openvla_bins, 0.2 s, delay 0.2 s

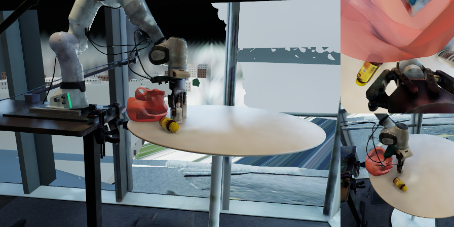R 33 -1 1165, -1 98 20, 49 -18 86, 56. Camera 289, 0 -98 -21

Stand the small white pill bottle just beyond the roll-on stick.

147 120 130 128 128 128 48
